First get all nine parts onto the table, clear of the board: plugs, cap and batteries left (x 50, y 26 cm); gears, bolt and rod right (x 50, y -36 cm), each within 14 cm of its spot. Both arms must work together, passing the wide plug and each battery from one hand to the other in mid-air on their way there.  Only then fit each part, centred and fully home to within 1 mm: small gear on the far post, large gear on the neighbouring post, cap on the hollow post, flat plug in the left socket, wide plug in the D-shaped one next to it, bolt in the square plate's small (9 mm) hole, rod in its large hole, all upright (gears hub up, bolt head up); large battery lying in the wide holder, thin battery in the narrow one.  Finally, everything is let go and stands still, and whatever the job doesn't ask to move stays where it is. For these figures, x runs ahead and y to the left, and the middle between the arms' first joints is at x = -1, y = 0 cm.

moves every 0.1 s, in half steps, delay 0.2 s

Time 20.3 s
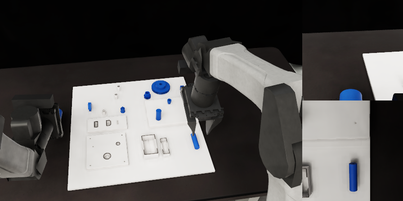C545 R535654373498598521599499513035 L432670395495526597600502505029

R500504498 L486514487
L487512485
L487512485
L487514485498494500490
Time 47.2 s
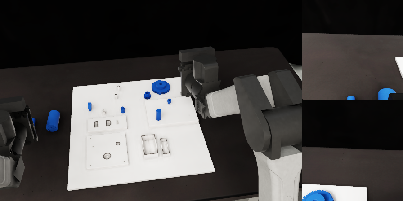C545 R530660430480531593598500521010 L416663385480525595598501520029

R399512369500476502491 L564426465468484484500
R399524369502476502491 L581416458467482481500
R407500380511480506491 L587446439459478480500
R415466392520486512491 L583488418445474477500
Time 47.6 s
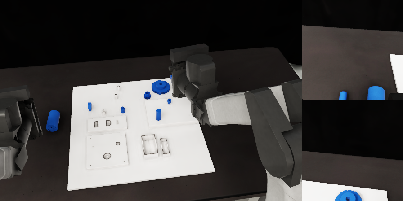C545 R520648418471526592596500530010 L421658383478535591597500523029

R415446398526488515491 L581506405439472478500
R415444398527488517491 L578498403441470481500
R418452397525488517491 L578482403446470482500
R422464396521490516491 L577472405448470482500
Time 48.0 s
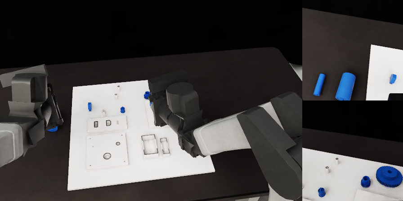C545 R503655396458528587590500543010 L439647377476555580595494532029

R426466394519490516491 L577478405448470482500
R426466394519490516491 L577488405445470481500
R428462395519492518491 L578498401440472483500
R428462395519492518491 L578496399440472483500
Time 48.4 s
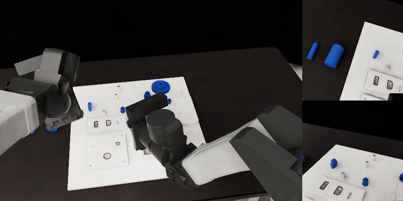C545 R490655381450523583585499552010 L453639368476570568591492541029

R440466409517494519491 L571492408446474484500
R453472424513496517491 L565490415452478485500
R474482446510502514491 L551496426460482486500
R484494458506502509491 L542498439466486487500
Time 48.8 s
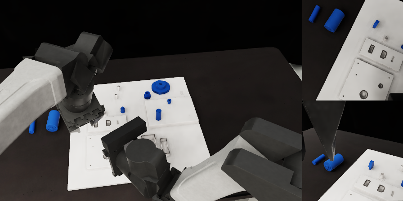C545 R474653361439514578579498562010 L467634358475586545584496554029

R493500470505504507491 L531502453474490489500
R500502478503504505491 L529502467481494490500
R505500485 L523502476487498491500
R507498487 L523502484491500492500
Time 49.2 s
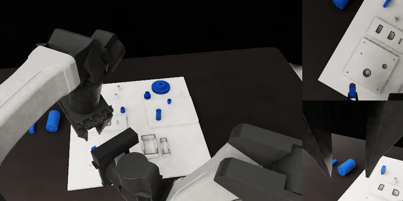C545 R470652356438510578578499562010 L471632351475592531579501561029

R506500489 L522502492493502493500
R506500489 L521502496495502493500
R507500487 L521502496496502491500
R507500487 L521502496498502491500
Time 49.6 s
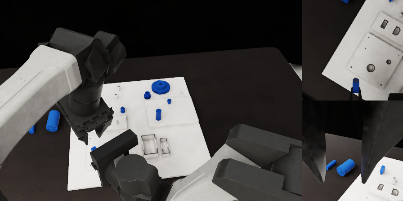C545 R470651356439509579579499562010 L472632349475593528578503562029

R504500489 L519502497497502493500
R503498494 L512502500
R500494498 L506500501
R502496500
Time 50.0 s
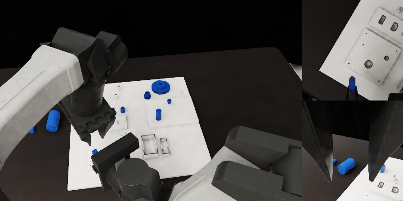C545 R470652354439509579579498562010 L473633349477593527579502562029

hold
hold
hold
hold
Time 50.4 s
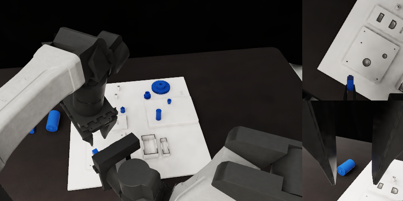C545 R470652354439508579579499561010 L475633349478594526579501561029

hold
L488526512
L479548523498500498500
L476564528
L476568530
L484562532502504498500
L492556531504506499500
L495542526504506499500
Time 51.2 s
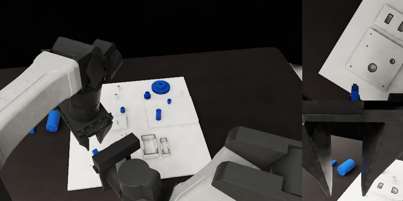C545 R470652354439508579579499561010 L471640350477595523578503563029

L494540523504506499500
L490538519
L489540516
L489536516
